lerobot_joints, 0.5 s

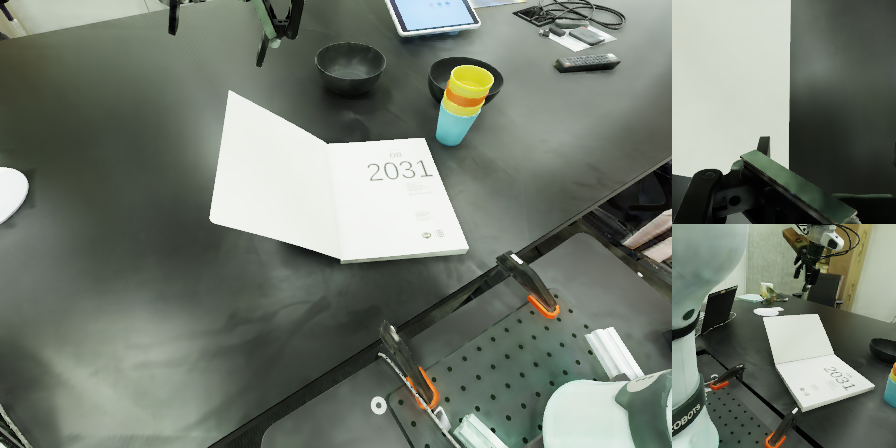R joints 29 0 -13 -131 30 142 15, 535 205 281, 15 38 -91, 34 85 40, 89. Camera 138 267 472, 50 -29 -81, -46 -89 3
{"j1.pos": 29.0, "j2.pos": 0.1, "j3.pos": -13.2, "j4.pos": -131.2, "j5.pos": 30.3, "j6.pos": 142.0, "j7.pos": 14.7, "grip.pos": 100}

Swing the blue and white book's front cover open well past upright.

{"done": true}
